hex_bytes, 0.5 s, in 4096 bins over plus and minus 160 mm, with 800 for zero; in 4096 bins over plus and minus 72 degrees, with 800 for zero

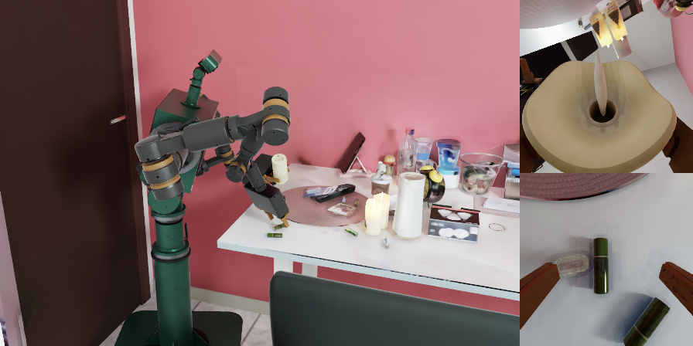R 61 774 1670, 38 88 28, 61 -2 -79, 71. L 79 703 1906, 70 -9 -71, 61 -44 66, 52. Base. Camera 812, 0 34 94, 100 0 0

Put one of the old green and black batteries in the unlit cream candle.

79E7967BD80D7F5801000800800800800800800D88800800800
